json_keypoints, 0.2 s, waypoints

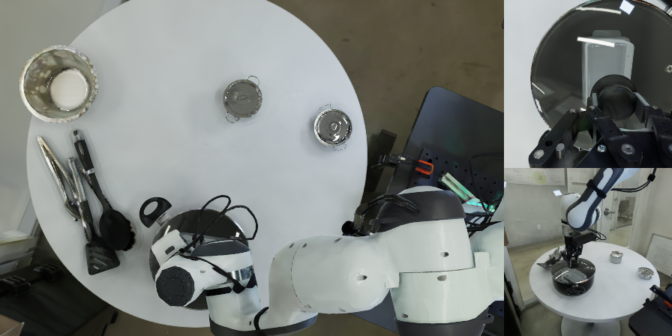R 552 292 147, -1 0 -100, -23 97 0, 47. Camera 486 94 1393, 3 -4 -100, -93 -38 -1
{"arm": {"points": [553.1, 292.0, 267.4, 559.7, 259.2, 147.4, 544.5, 324.2, 147.4]}}

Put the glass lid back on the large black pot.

{"arm": {"points": [552.4, 292.3, 267.7, 561.2, 250.3, 147.7, 541.7, 333.8, 147.7]}}
